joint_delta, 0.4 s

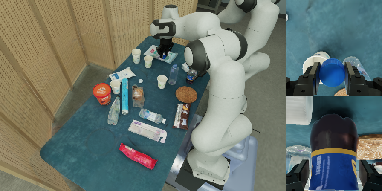R joints -57 9 11 -162 61 123 -34, 269 -307 68, 32 75 -57, -92 39 -1, 58. L joints -39 23 -7 -97 4 121 -65, 475 -212 239, 2 0 -100, -45 -89 -1, 28. Camera 106 699 997, 32 -55 -78, -86 -50 0

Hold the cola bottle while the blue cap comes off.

R500500500500500500500460 L538585498590501485641472
